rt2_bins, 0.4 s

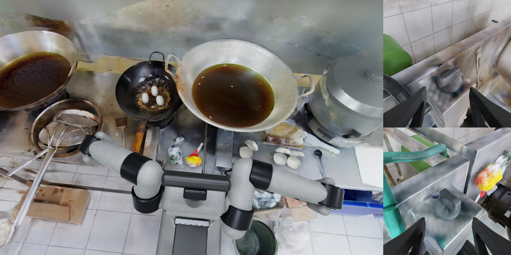R 221 -176 69, 39 64 -66, -2 72 69, 51. L 181 223 72, 32 63 -71, -1 75 67, 47. Camera -177 2 1185, 51 3 -86, 9 -100 1

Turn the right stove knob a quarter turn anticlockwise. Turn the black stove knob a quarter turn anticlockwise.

0 131 131 124 136 128 128 111 130 132 123 135 128 128 124
